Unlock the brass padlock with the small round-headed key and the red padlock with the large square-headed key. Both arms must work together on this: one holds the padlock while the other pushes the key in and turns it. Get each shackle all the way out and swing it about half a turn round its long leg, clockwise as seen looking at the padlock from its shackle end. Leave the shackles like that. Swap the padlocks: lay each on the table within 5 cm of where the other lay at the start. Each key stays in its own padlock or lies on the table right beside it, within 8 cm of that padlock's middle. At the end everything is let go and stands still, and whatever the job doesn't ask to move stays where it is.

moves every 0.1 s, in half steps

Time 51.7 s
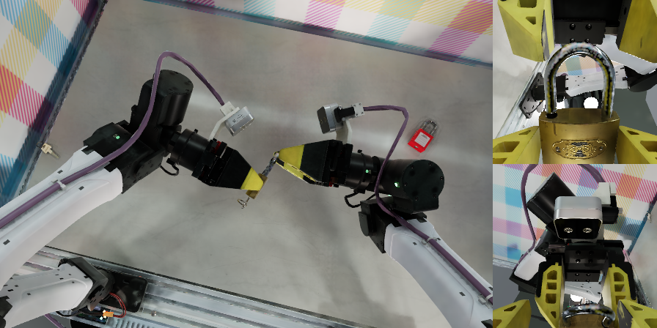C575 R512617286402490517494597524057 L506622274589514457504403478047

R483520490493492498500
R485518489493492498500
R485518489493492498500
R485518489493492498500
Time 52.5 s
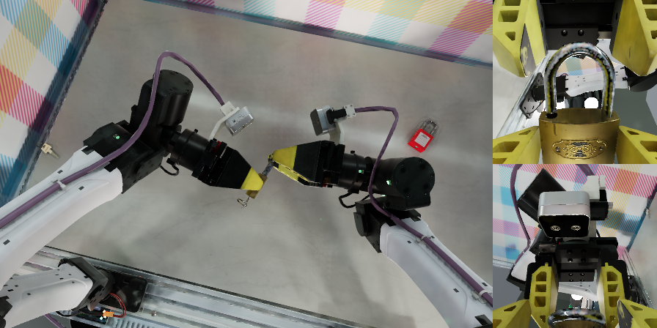C575 R510620286402491516495598521057 L506622274589514457504403478047

R500500492
R500500492
R500500492
R500500494
R501500496
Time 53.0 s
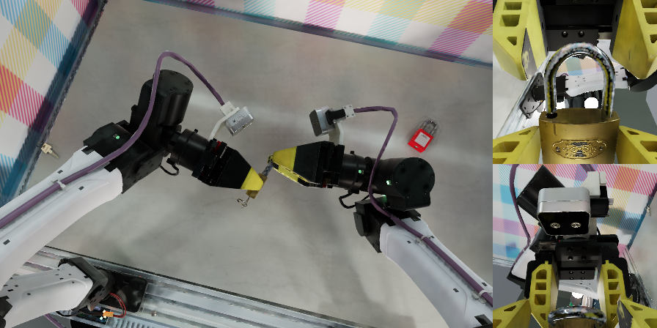C575 R510620286401491515495598521057 L506622274589514457504403478047

hold
hold
hold
hold
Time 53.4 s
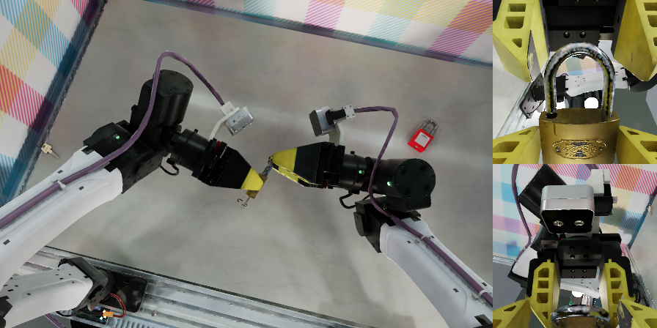C575 R510619285401491514494597522057 L506622274589514457504403478047

R500504500
R500504500
R500504500
R500504500
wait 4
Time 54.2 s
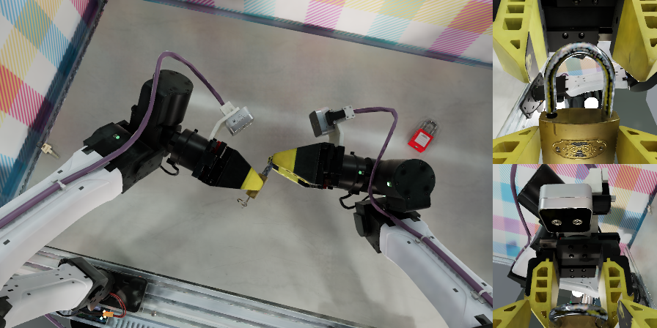C575 R510620285401491514494597522057 L506622274589514457504403478047

R500502500500500500460
R500502500500500500460
R500498500502500500462
R500498500502500500462
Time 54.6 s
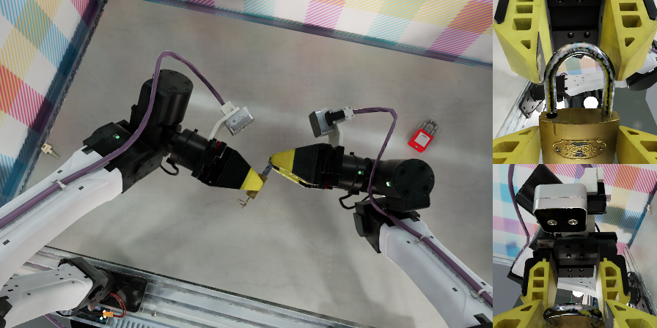C575 R510620285401491514494598521038 L506622274589513456504403478047

R500498500502500500462
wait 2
R502500500498502492490 L500504502501498504490
R502502500493504487490 L500506502504498507490
R504506499488506476490 L499508502511496518490
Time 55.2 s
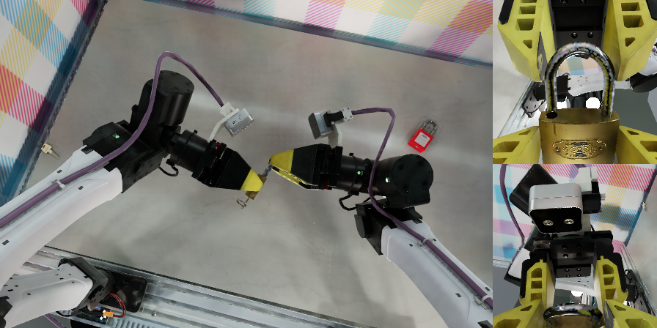C575 R510621285401495515498598517038 L506623274589516457507403477047

R506506499484508469490 L499506502516494525490
R508512498484508467490 L497512505523492534490
R509528496480508468490 L497526503525490543490
R508540492478506470490 L495536503525490550490
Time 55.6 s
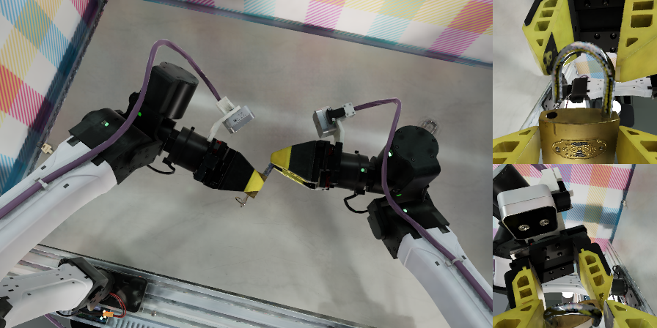C575 R511621285402507517510599512038 L505622275588531463519407468047

R508540492481506474490 L493536504525490551490
R508534492484506475490 L492530502527490549490
R506530490486506479490 L492526500526492547490
R506526490489506480490 L492522500526492545490
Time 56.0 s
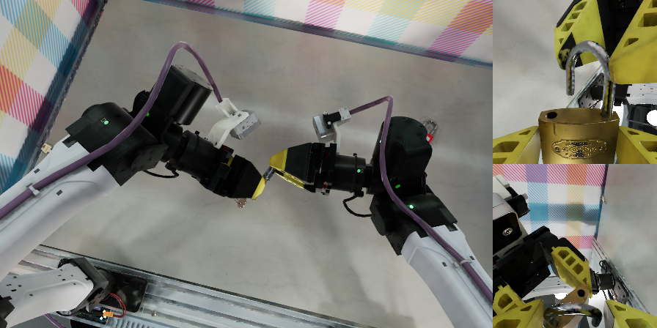C575 R511627285404520518521598502038 L504628276576561476547424456047

R506524492491506480490 L492518502525492543490
R507524494490506478490 L492516502525492543490
R507524494490506478490 L493516504527490543490
R507526494488506476490 L492516502525490543490
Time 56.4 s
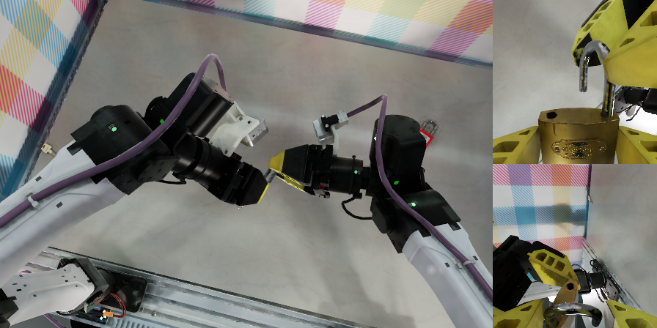C575 R512630284406529519529596497038 L503630276561579489564443448047

R507528494485506475490 L492518502523490542490
R507524496488504476490 L495516503519490534490
R507524496485506471490 L493516504518490533490
R507528496481506464490 L491518504519490534490
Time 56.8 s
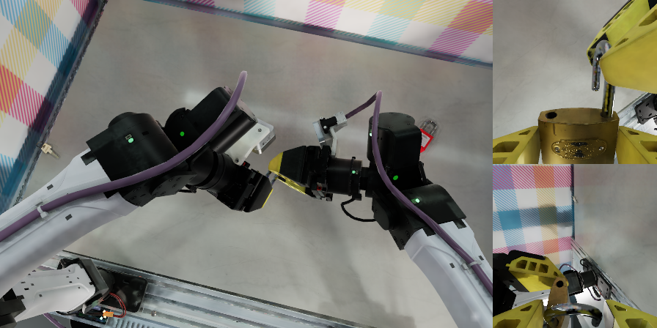C575 R512632284410539519538592490038 L503632276547588500573461444047

R507528496479506464490 L493518504516490531490
R507526496479506466490 L495516503513492526490
R509522494485504475490 L496514501506494517490
R507518494491502482490 L498510500505494511490
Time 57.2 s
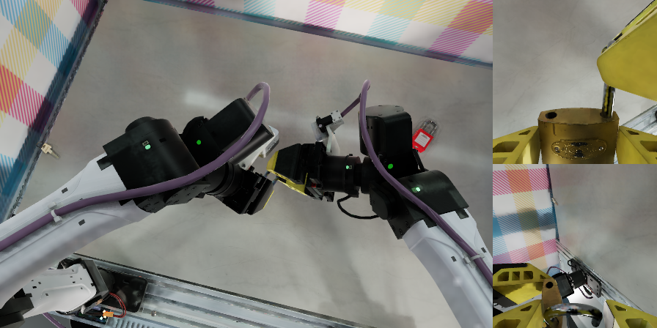C575 R512633284415551517548586482038 L502633277538592506578471444047

R507514494497500488490 L498506500502496508490
R505512497498500490490 L498506500501496506490
R505510497498500490490 L499504502503496505490
R505510497498500490490 L499504502501496506490
